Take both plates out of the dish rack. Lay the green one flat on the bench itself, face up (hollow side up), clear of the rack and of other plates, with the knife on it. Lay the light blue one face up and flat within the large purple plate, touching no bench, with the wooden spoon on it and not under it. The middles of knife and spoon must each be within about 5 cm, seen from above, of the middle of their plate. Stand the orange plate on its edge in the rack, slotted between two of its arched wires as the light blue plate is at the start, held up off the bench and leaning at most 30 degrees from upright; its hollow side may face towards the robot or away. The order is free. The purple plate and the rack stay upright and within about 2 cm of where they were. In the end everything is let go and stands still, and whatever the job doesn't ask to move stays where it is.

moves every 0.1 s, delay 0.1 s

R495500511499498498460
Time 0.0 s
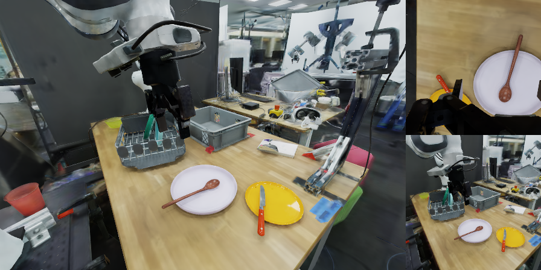C525 R481542333508599491432512572088e375431293

R489501521499496497460
R479501540498492494460
R470501555497490491461
R462500566496487488470
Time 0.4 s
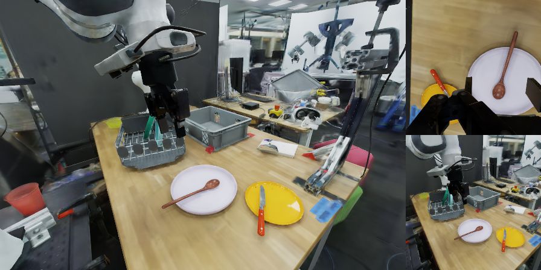C525 R478542341511599490429514568062e374431294

R458498571495486486479
R457498572495486486488
R458497571496486486500
R460498571496486486500
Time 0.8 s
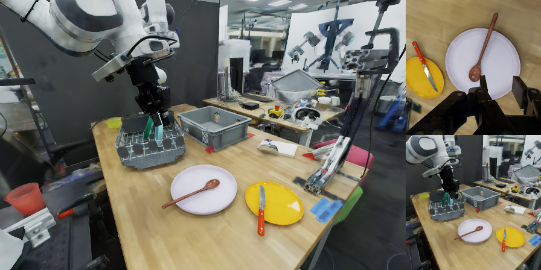C525 R466543364524596489421526556036e371431297

R462499572496485486500
R464501574495485486500
R465501578495486487500
R467501581496486487500
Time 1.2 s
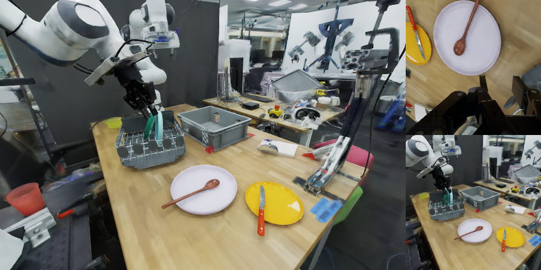C525 R450543388542590491418542539036e371431302

R467501582495486488500
R468502582494487488500
R467502583494487488500
R467502585495487487500
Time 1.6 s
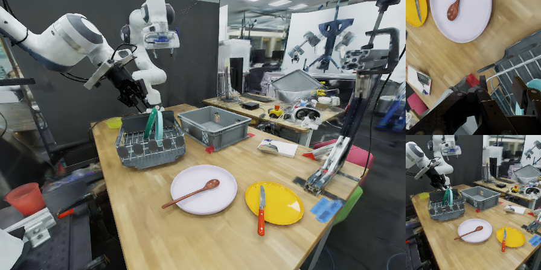C525 R440543408553585495418552525036e376432311

R467503586495487487500
R467503587495488487500
R466504588495488487500
R468504585496489488500
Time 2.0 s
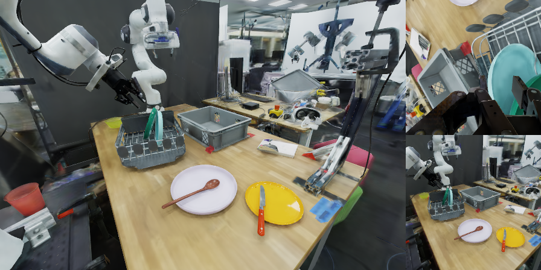C525 R428543431564577500423564508036e384437325

R470505581496489489500
R476504570496491490500
R481503560497493491500
R490501541498496494500
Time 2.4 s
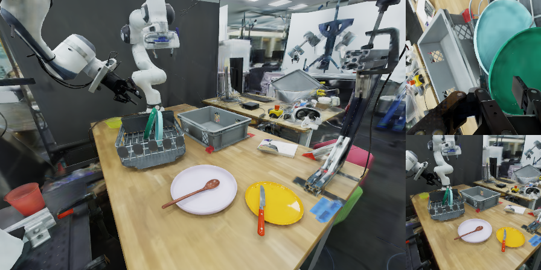C525 R417545452571570507430571497036e388445341

R498499525498498496500
R504497514498500497500
R507494508498500497500
R506494506498500497500
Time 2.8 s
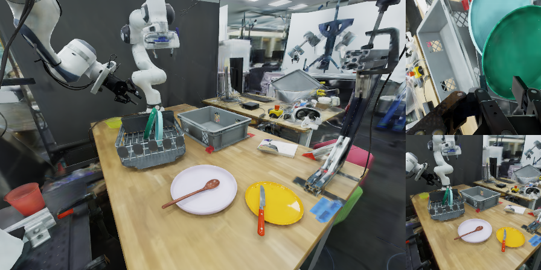C525 R415546460572569508431573495036e389450348

R504494504498499497500
R502496504498499497500
R501498503
hold
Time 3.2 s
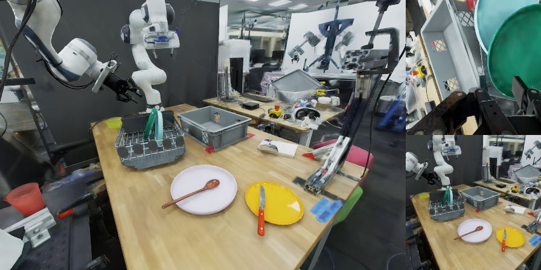C525 R416545461574567507433574494036e389451348

hold
hold
hold
hold
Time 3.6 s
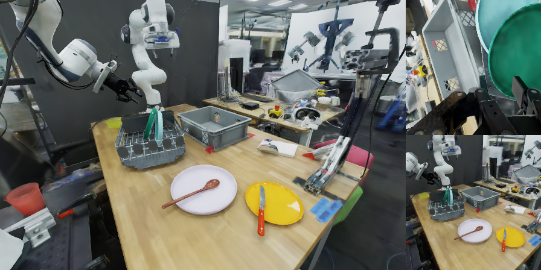C525 R416545461574567507434575493036e389451349

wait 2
R509507498
R518514497
R528523496500500501500
R534531496
R534534496501499503500
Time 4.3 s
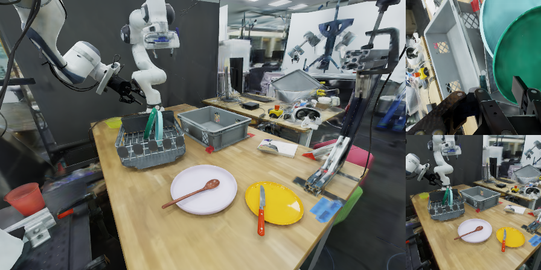C525 R421548461575566506435575493036e390452350

R530533497502499503500
R523527498502499503500
R517522499502499502500
R508515500503500502500
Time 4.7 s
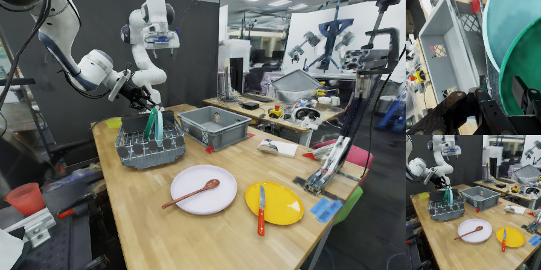C525 R432556460574567506434575492036e394455352

R502509500503500502500
R498505500503500502500
R497503501503500502500
R497503500503500502500
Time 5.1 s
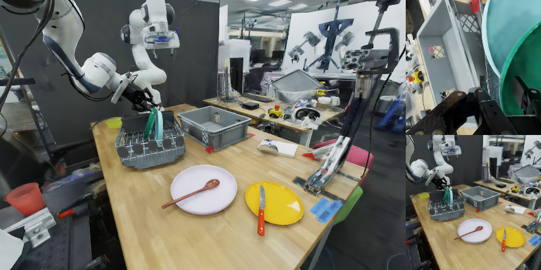C525 R433558460574567506434575491036e395456352

R497503500503500502500
R498502499503501502500
R499502498
R500502497
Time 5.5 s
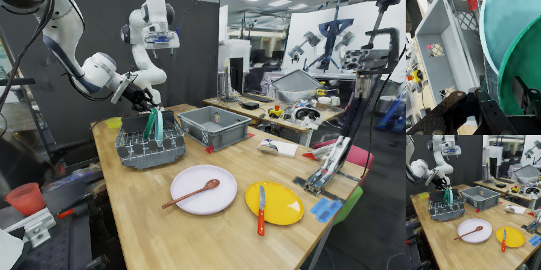C525 R433559461574567507433574492036e395456352

R500501497
R499499497
R499498498
R499497499
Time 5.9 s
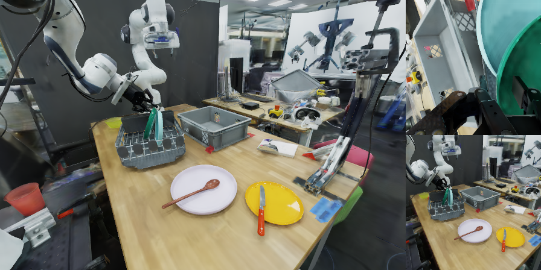C525 R433560460573568507432573494036e396456352

R499497499
R500497499
R500498499
R501499499
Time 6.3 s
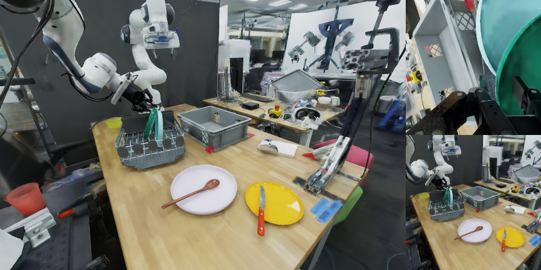C525 R433559460573568507432573494036e396455352

hold
hold
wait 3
R500499500500500500464
R500499500500500500464
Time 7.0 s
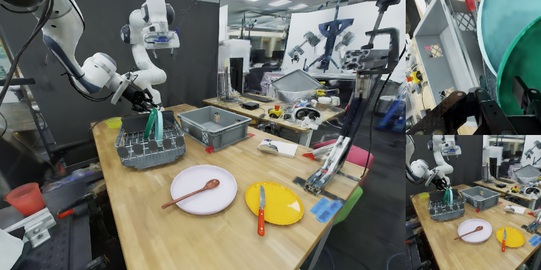C525 R433559460573568507432573494034e396455352

R500499500500500500467
R500499500500500500476
R500499500500500500486
R500499500500500500495
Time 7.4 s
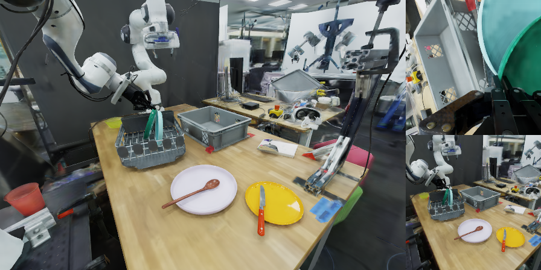C525 R433559460573568507432573494004e396455351

R502487500
R503475500
R506459497500501501500
R506448493500502502497
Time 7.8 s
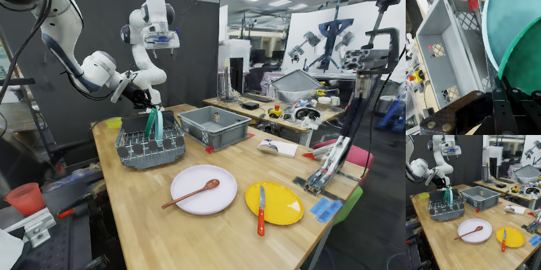C525 R434556460574567508433574495003e395454350

R504459471502508509497
R502475452505514516497
R501491435508518521497
R501500427510520523497
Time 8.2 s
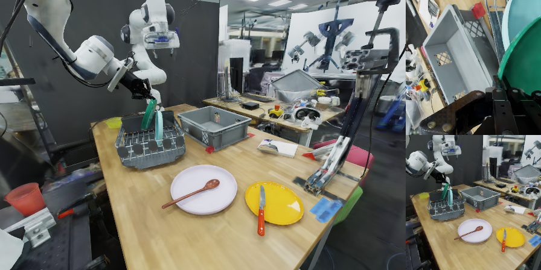C525 R436545452566575504425566508003e393446340

R501502423512522523497
R498502422513524523497
R496500423514524523497
R496498424515524522497
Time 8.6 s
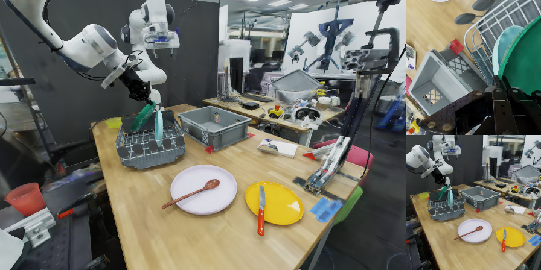C525 R437547433548588500416546530003e390438327

R497496424514523522497
R499495425514522522497
R500496425515522521497
R501498425515522521497
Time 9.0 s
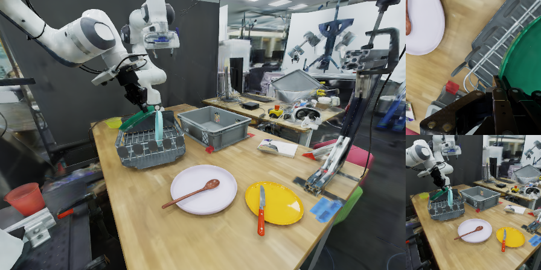C525 R437548408523597503422516560003e378432310

R502506423515521520497
R502512422515520520497
R503521424514517518497
R503527428513515516497
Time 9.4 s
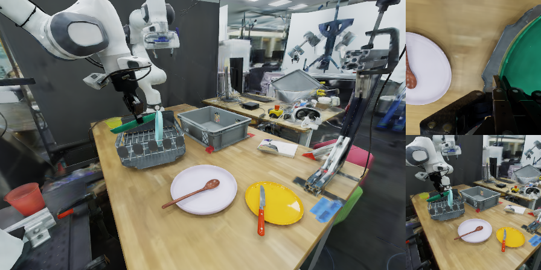C525 R440553383503599512438493578003e370431298

R504534433512512513497
R505538437511511511497
R507539444510509510497
R509538450508508509497
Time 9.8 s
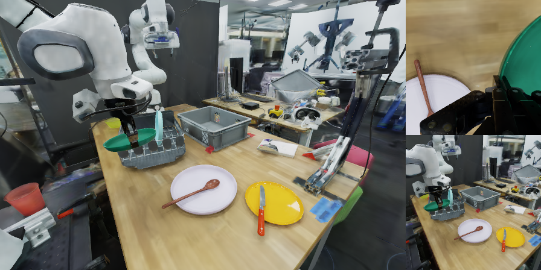C525 R441563362493598520451479584003e370431292

R510538462507506506497
R512540472505504505497
R512544483504502503497
R512548491
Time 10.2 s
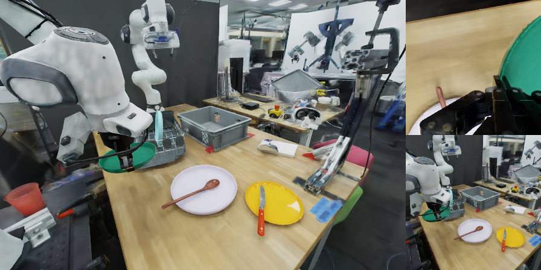C525 R441575348488595528460470586003e376431292

R511551499
R512554503
R514555505
R517556506
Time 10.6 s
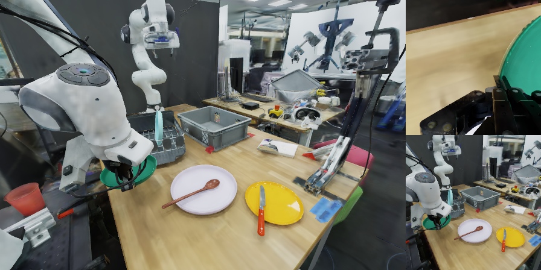C525 R440589346486594531462466586003e390433305

R518554505
R517552506498498499497
R516545507
R515538507
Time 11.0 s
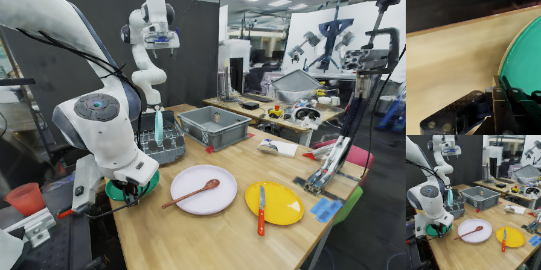C525 R441602345485594529462467586003e402438319

R515526507
R514516506
R514509506501499497497
R513504506501500497497
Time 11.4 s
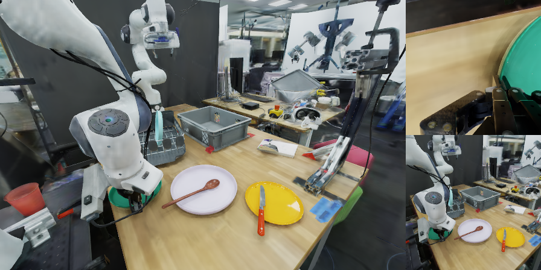C525 R441608346484595528461468586003e407442325

R512503506501500497497
R512503506
R510503505
R506504502
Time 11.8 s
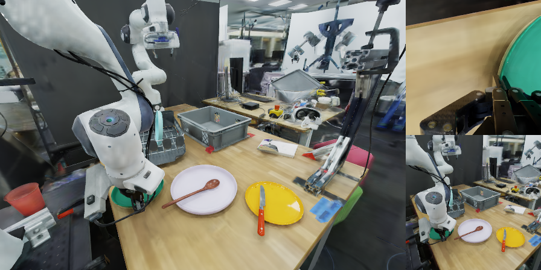C525 R443608347486595529461468586003e408443325

R503503500
R501502499
R500501499
hold
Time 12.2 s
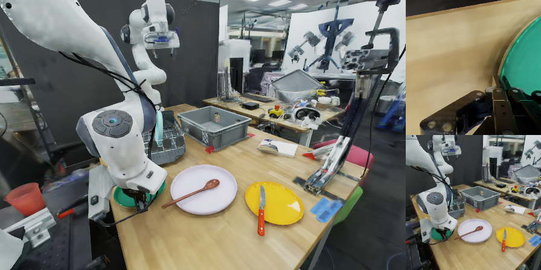C525 R444609347487595529460468586003e409444326

hold
R499500499500500500514
R499500499500500500512
R501490496500500500511
R502480494
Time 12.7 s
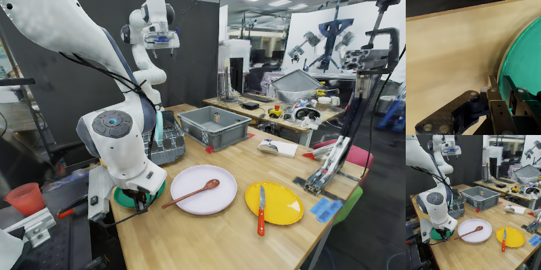C525 R444609347487595529460469586014e409443326

R513466494498498499500
R522453494496497498500
R539451502491495494500
R550455509487493491500
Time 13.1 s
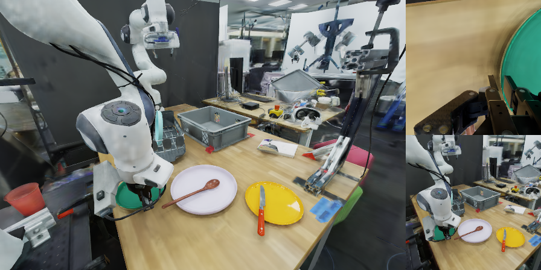C525 R453602344488597522455475586015e406441322

R551464515486492491500
R551473518485492491500
R544482515486493493500
R539488510487495494500
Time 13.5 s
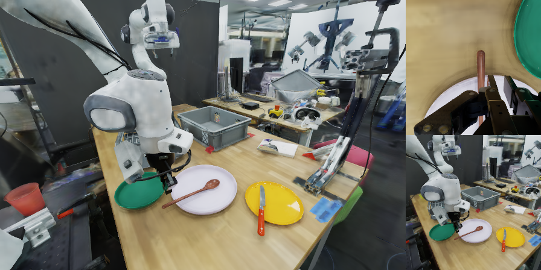C525 R470592349498600509444492583015e403439320

R523495505490497498500
R510499500493499500500
R501501498495500502500
R497500497496501502500
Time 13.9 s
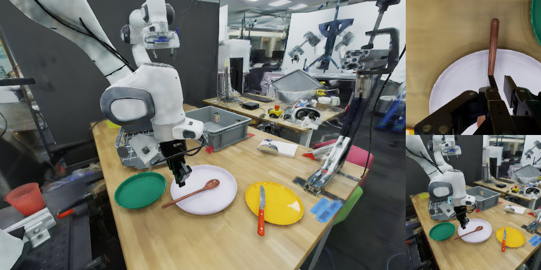C525 R477591350502600503441499581015e404440322

R496498498497501502500
R495497499497501502500
R495497500498501502500
R496497500
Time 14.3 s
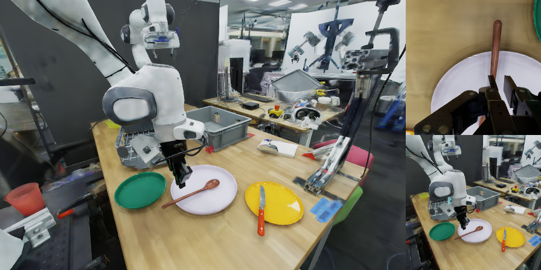C525 R477591350501600500442500581015e404440323

R497498500
R499498500
R499498500
R499498500
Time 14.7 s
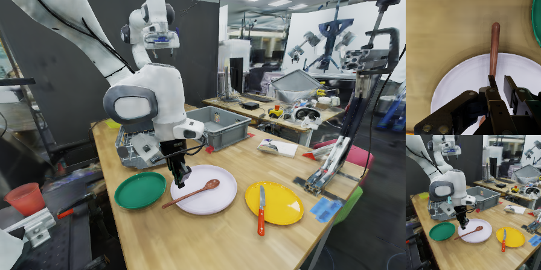C525 R476591350500600500442500581015e403440323

R499498500
R499498500
hold
hold
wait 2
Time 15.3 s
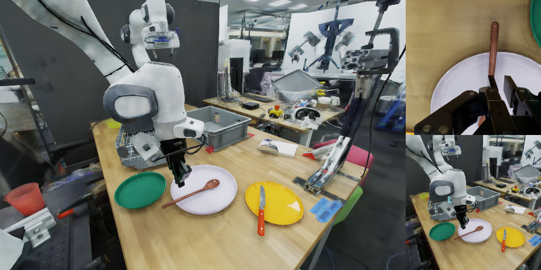C525 R476590350500600500442500581015e403440323

hold
R503510501500500500516
R507519504500500500516
R511530508500500500514
R516540511500499500505
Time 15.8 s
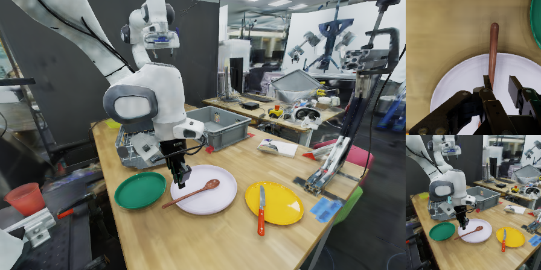C525 R476591350500600500442500582029e404441324

R518545511
R518548509
R515544506
R512539505
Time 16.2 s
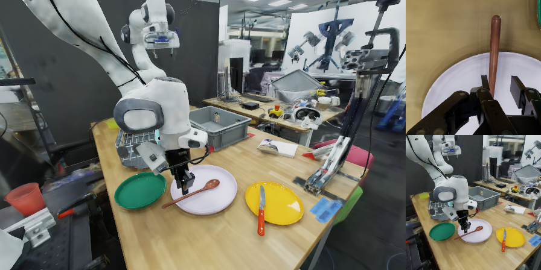C525 R478600352499600500443500582032e410446329

R510528504
R509519505
R508513505
R507510505
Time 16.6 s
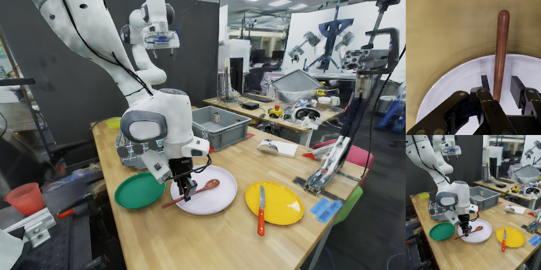C525 R479606352499600498442500582032e414450333

R507509504
R506509504
R505509503
R504508501
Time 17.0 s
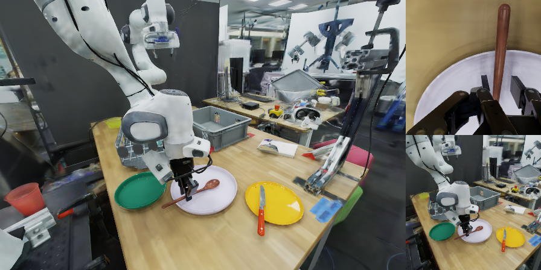C525 R480607353499600500442500581032e415451333

R502505501
R501502500
hold
R500497500
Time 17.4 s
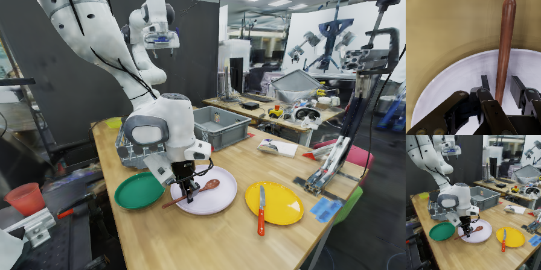C525 R481609353500600500441500581032e416452335

R499497500
R499497500
R499498500
R499498500
R499498500
R499498500
R499498500
R499497500500500500468
R499497500500500500468
R498497499500500500471
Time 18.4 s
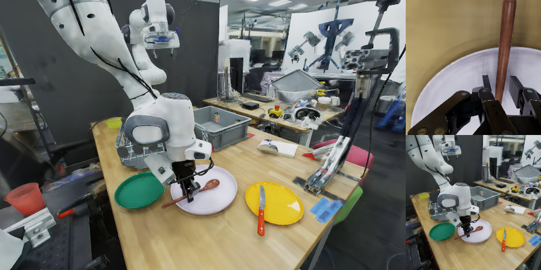C525 R481609353500600500441500581024e416452335

R498498499500500500481
R497487498500500500490
R497477498500500501490
R488464496500494501490
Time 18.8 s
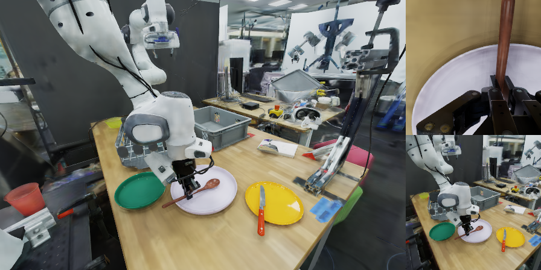C525 R482608354501600501441500581010e415451334

R478454495499488501490
R461463494498479501490
R448475493498472501490
R440488491498467501490
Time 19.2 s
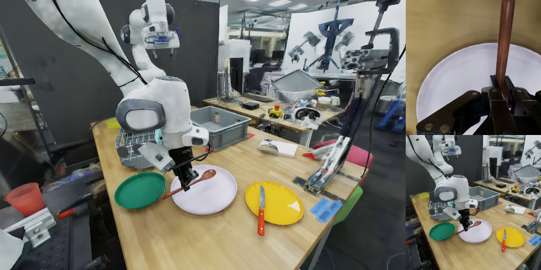C525 R478598354501600501432500573010e409445328

R439495489498464501490
R442498490499463500490
R445497492499463499490
R447496493500464499490
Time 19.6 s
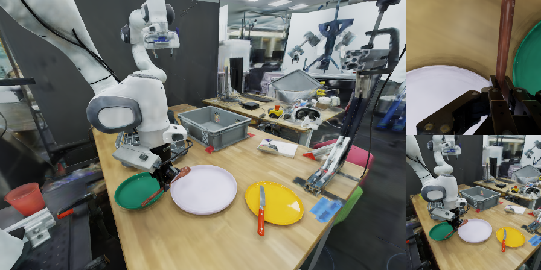C525 R459597351499600499409499541010e401439321

R448496494500464499490
R452495495501467499490
R456495496501469499490
R464503497501474499490
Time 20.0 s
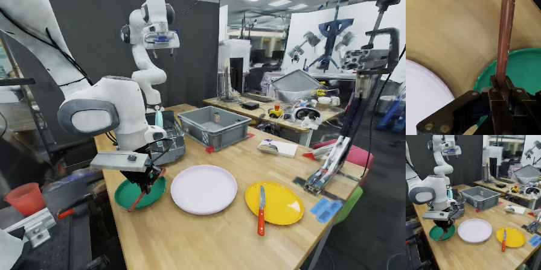C525 R447597350499600498401499513010e397436318

R470512498501478499490
R481523500500486499490
R490532500500492499490
R498535499499496499490
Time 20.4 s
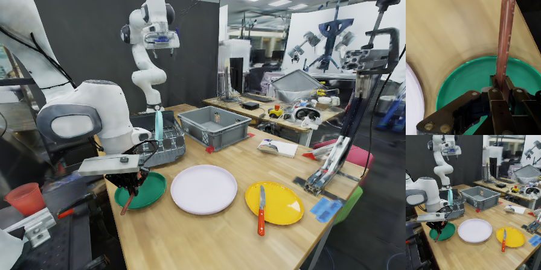C525 R437599349499600500400499493010e396436318

R502535498
R504526499
R505518502
R505510504
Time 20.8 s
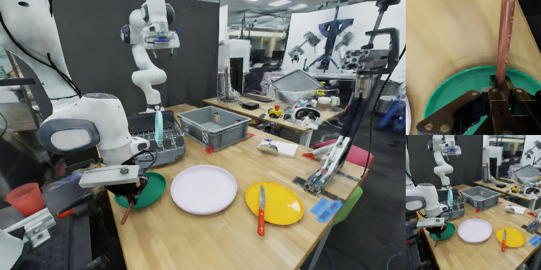C525 R436606348500600498400500491010e402440324

R505506505
R504504505
R503504504
R503504503
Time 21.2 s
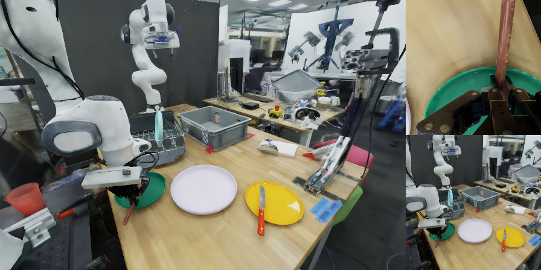C525 R437607348500600498400500490010e404441326

R502504501
R501503500
hold
hold
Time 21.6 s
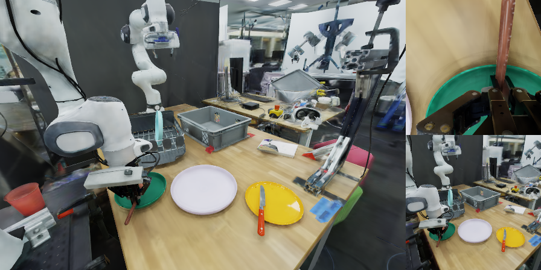C525 R438608349500600499400500490010e404442326

hold
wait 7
R500501499500500500522
R500501499500500500522
R500490499500500500521
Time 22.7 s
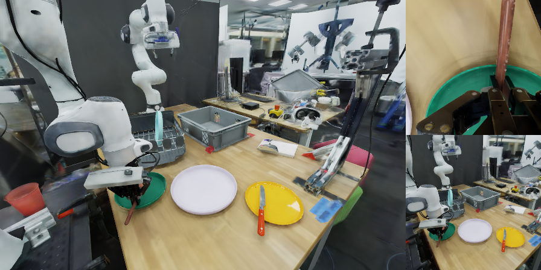C525 R437608349500600498400500490015e404442326

R501477501500500500513
R501455508501499497500
R498436515502498495500
R490424534506497487500e446464412
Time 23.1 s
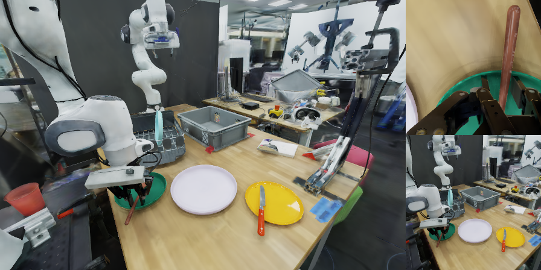C525 R441606348502600496401502489032e402441325

R481419548509497480500e447468406
R477417556511496473500e446474412
R479414563512495466500e442480421
R484411569513495460500e440484433
